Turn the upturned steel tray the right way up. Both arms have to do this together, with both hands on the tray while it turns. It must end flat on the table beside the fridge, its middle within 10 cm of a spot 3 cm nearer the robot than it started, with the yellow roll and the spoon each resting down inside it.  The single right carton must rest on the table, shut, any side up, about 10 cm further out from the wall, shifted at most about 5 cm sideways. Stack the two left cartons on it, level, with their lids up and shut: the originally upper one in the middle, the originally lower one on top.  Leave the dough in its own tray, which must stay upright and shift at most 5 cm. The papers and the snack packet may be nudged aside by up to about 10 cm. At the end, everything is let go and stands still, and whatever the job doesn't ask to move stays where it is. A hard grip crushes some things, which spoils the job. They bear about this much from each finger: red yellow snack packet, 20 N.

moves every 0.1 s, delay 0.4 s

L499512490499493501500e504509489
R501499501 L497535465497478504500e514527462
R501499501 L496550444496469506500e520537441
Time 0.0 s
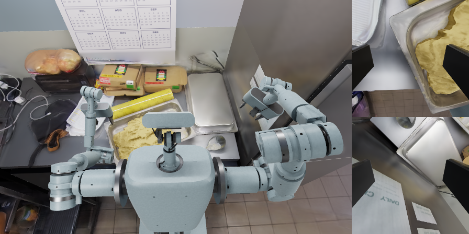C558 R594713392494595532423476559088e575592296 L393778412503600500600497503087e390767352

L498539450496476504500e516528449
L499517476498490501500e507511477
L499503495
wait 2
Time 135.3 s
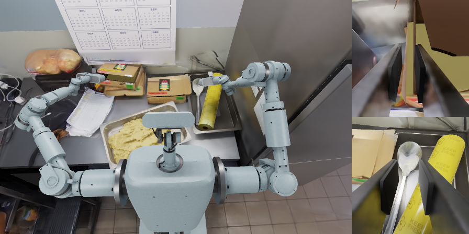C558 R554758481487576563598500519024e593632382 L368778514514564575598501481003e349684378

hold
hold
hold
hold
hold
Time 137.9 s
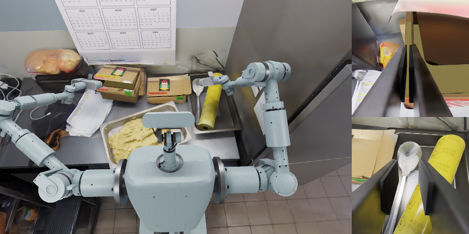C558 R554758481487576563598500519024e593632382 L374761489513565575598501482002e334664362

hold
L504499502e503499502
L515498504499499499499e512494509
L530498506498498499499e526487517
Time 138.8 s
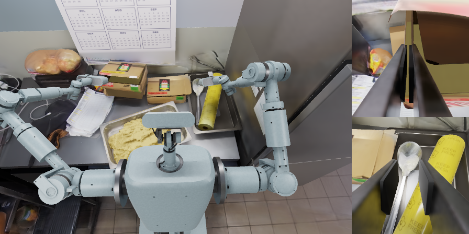C558 R554758481487576563598500519024e593632382 L387758491513566574599499485002e348654369

L569503496499496502499e583484514
L566504493500495502499e584488508
L560506490502495502499e582493501
L553506488503496502498e576497495
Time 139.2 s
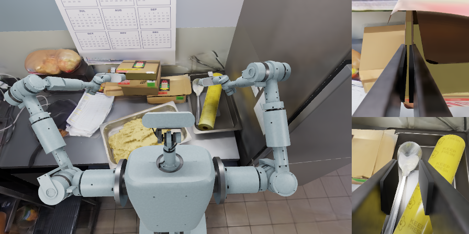C558 R554758481487576563598500519024e593632382 L415758493508568572600497491002e376646380

L545506488503497502498e566500492
L535505489503497502498e553502490
L526504491502498501498e539503491
L516502495e523502494
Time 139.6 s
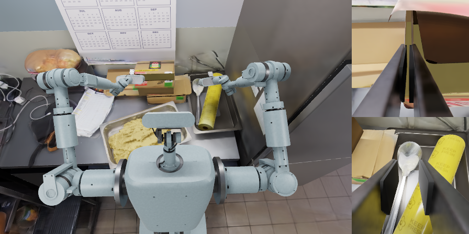C558 R554758481487576563598500519024e593632382 L438760491502567574600498499002e406642383

L506500499e509501498
hold
hold
hold
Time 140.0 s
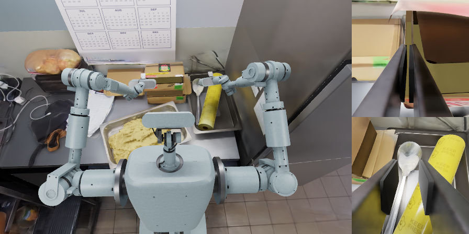C558 R554758481487576563598500519024e593632382 L453763487498565576600500503002e427642380

hold
L499516502e498513508
L498546503e493538520
L497553501e492543521
L499530498e496523510
L500507499
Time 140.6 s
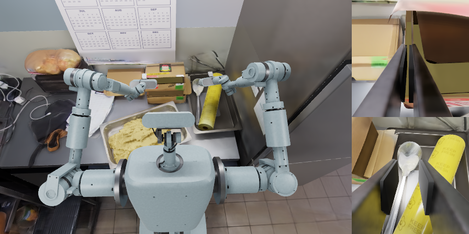C558 R554758481487576563598500519024e593632382 L453763487497564576600500503002e428644380

hold
hold
hold
L500500500500500500528
